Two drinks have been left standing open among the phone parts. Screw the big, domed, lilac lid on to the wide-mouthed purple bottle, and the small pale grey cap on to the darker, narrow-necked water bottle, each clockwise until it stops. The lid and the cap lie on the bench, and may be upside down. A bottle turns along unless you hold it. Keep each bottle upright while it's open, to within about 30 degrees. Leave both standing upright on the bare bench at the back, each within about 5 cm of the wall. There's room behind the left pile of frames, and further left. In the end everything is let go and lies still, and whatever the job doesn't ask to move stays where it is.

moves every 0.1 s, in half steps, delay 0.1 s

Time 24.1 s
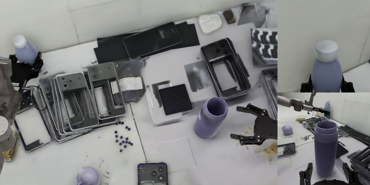C568 R562742328408526529530500596069e635657271 L421750383515522596599501485055e407708243

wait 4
L500502500
hold
L500504502500498500516
L500504500500498500516
L500502498500500500514
L501502496
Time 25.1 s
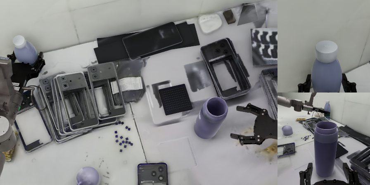C568 R562742328408526529530499596069e635657271 L421750384514522597599501485068e406708242

L496498483
L495496470
L492492449
L496486433498502500500
L504482412498510500500
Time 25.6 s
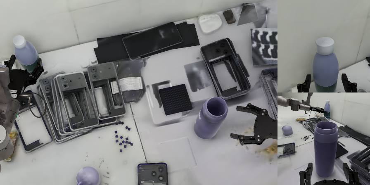C568 R562742328408526529530499596069e635657271 L420747374515522596599501484070e401705233

L510478397498514500500
L517482378498520501500
L526486366496526501500
L527502360496526501500e467438403
L527512360496526501500e477438414
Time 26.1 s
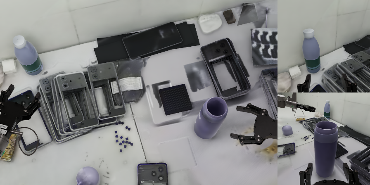C568 R562742328408526529530499596069e635657271 L425743348531523592595501468070e390695214

L534526360496528499500
L533530362496528501500
L541542364493526502500
L549546366494528500500
L563548374494530500500
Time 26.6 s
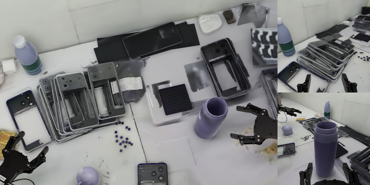C568 R562742328408526529530499596069e635657271 L436748310555524580582501443070e387680199

L569548382496528501500
L577540400496526501500
L579536415494524500500
L561520447496516499500
L543512468498510500500
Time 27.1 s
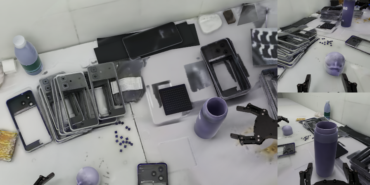C568 R562742328408526529530499596069e635657271 L452757289570528566568501427070e387677196

L520506487
L507504496
hold
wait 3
R491502502 L503504503
R483504504 L508504508
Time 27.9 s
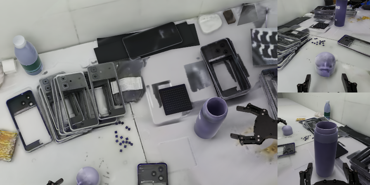C568 R562742328408526529529499596069e635658270 L457758286572528563566501425070e387679196

R465510508 L520508520
R450512508498500501500 L528508528
R443510512 L534508536
R442508516 L535510540
R448498520500502506500 L532508537
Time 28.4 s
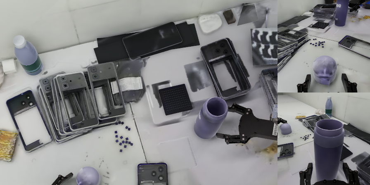C568 R551748330408528528529500596069e637672261 L464761292572529563566500425070e388686198

R453494521502502507500 L527506532
R468498512 L517502521
R478498505 L509500515
R490500499500500500460 L502500509500500500460
R495500497498500500460 L499498506500500500460
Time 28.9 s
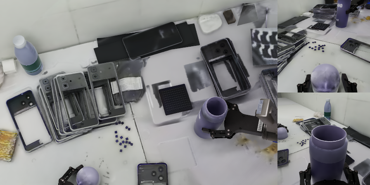C568 R545747333408526529530500595062e637685255 L468763296572528563566500425060e390692200

R497500497498498500460 L499498504500500500460
R497500497500498500460 L499498504500498500460
R499500498500500502460 L499498504502498500460
hold
hold
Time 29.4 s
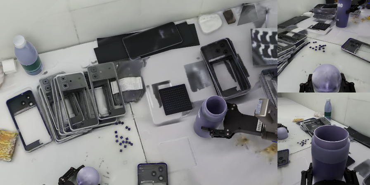C568 R545747333408526529530500595062e637684256 L468763297572528564566500425060e390692200

hold
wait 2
R500494498 L500492500
R500488500 L498486500
R487474503 L502468509
R476460506 L504452517498498500490
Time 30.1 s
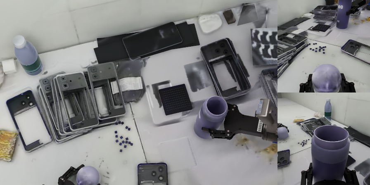C568 R544746333408526529530501595062e637683256 L468760297572528564567500425060e389690200

R450452508502504500490 L511424538500494498490
R429454511502508499490 L515410553502492500490
R405452509502508500490 L520394567504490501490
R391452514503508503490 L520388573504488501490
R384450516505508505490e464598497 L520382573504488499490
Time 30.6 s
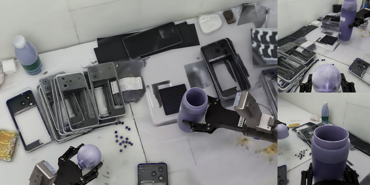C568 R527738335411529535537501593062e634688257 L471739311565529570573499432060e388687202

R384446518504510507490 L519378573504488499490
R384446518504510507490 L518376568504486501490
R383448515505510505490 L518372567504486501490
R383446515503510505490 L522368561504484499490
R383446513503510505490 L521366557506482500490e523552572
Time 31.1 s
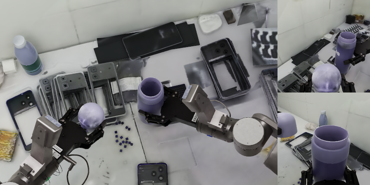C568 R499731340415528545547501588062e620710261 L474711328554530579583498444060e390692213

R395448515505510505490 L528378551506486500490e534558587
R406452511505508505490 L530390551504486499490
R435466510503506503490 L529426547504490499490
R455476505 L535452540504496499490
R482486508 L523492533
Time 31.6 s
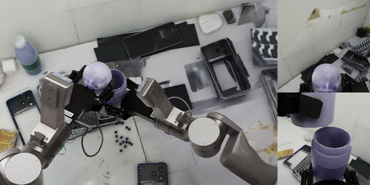C568 R481724342418526550552501585062e604722268 L480690339545528585588500453060e396701231

R495490505e486508498 L520506526
R501494504e493506494 L511514515
R501494504 L507510506
R501494504 L504504501
R503494505
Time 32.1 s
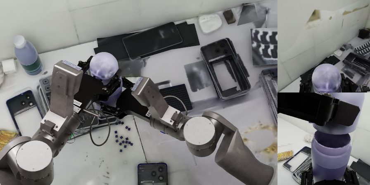C568 R479723342418526550552501585062e601723268 L483691344544528585589500454060e400703237

R503494505
R501496502
hold
hold
R500498500499502498490
R500498500497500495490
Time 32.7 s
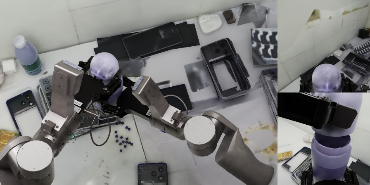C568 R479723343418526551553500585062e601723268 L483691344544528585589500454060e400703237

R496496499496500493490
R498498501494500490490
R498496501496500493490
R500496502496500493490
hold
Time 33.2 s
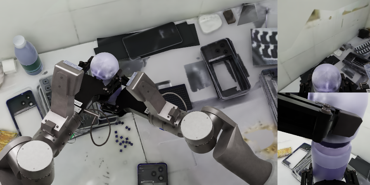C568 R479723343421535550553500585062e599723271 L483691344544528585589500454060e400703237

R498494501
hold
hold
hold
hold
L500502502
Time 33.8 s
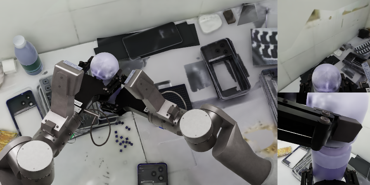C568 R479722343421535550553500585062e598723272 L483691344544528585589500454060e400703237

hold
L498506501
L498508501
L498516501
L498520501
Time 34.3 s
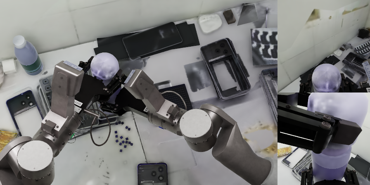C568 R479722343421535550553500585062e598723272 L483692344545528585589500454060e400703237

L498520500
L498516500
L498512500
L498510500
L498510500
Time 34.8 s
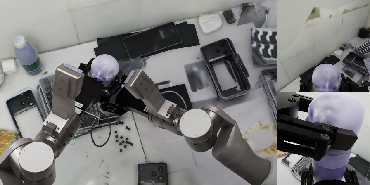C568 R479723344421536550554500584062e598723272 L483694344545527585589500454060e399704235

L498508500
L498508500
L500506500
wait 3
L500504500
L498508500
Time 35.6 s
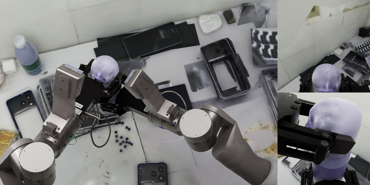C568 R479722344421535550553500584062e598723272 L483695344544528585589500454060e399704235

R500502498500498500490 L499516498
L499520498500504500490
R499500498500484502490 L500518498498516500490
R499498498501472502490 L500518498498526501490
R500492500502464500490 L500510498498534501490
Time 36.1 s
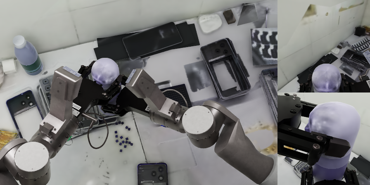C568 R479723343417536544547501588062e600721274 L483697344551527581585500447060e397702233

R499492498502462500490 L498510500498536501490
R498490500502462500490 L498508500498538500490
R500492500502462500490 L498510500498538501490
R500492502501462502490 L498508501498536501490
R499490504501462502490 L498508501500536502490
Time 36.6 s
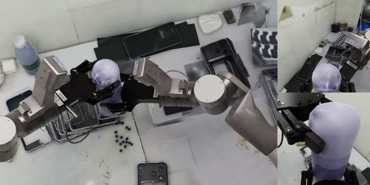C568 R479724341407535509510501599062e603712285 L484697342578527556558500419060e394694235

R499490506502462500490 L497508503500536500490
R500490506502464500490 L497508505498536501490
R500490508501464502490 L497506505498534501490
R500490508501464502490 L496506507500534502490
R499490510500464502490 L494506507500534502490
